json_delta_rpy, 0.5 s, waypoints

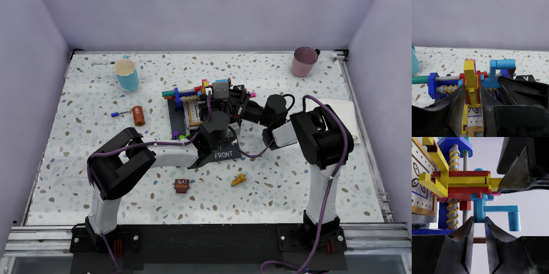R 436 -46 142, 37 93 1, -2 -1 100, 18. L 400 -2 180, 99 13 0, 13 -99 -3, 21. Camera -168 10 949, 48 0 -88, -1 -100 0

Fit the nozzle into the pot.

{"right": {"grip": 0.00}, "left": {"position": {"x": -27.5, "y": 29.5, "z": 14.4}, "rotation": {"roll": -3.4, "pitch": 6.5, "yaw": 0.3}, "grip": 0.23}}
